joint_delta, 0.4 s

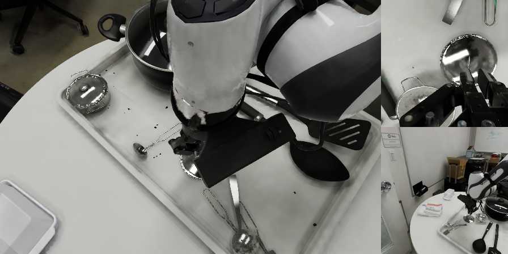R joints 17 62 -15 -89 24 146 94, 665 36 70, -1 0 -100, 97 -23 -1, 15. Camera 809 165 536, -30 -34 -89, -74 67 -1

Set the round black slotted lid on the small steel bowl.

R490566511549512522505501
